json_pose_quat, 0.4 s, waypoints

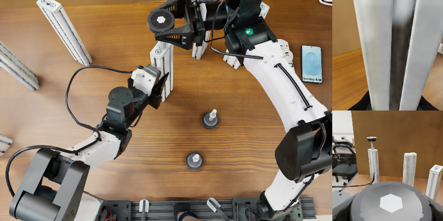R 390 51 398, -14 99 0, 99 14 -2, 57. L 381 50 177, 80 -57 -19, -58 -81 0, 30. Camera 28 32 911, 31 1 -95, -2 -100 -2
{"right": {"position": [0.390, 0.051, 0.398], "rotation": [0.537, -0.469, -0.530, -0.460], "gripper": 0.057}, "left": {"position": [0.381, 0.050, 0.177], "rotation": [0.194, 0.735, -0.234, 0.606], "gripper": 0.030}}

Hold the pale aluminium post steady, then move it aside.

{"right": {"position": [0.390, 0.051, 0.386], "rotation": [0.539, -0.471, -0.528, -0.457], "gripper": 0.044}, "left": {"position": [0.382, 0.050, 0.177], "gripper": 0.014}}
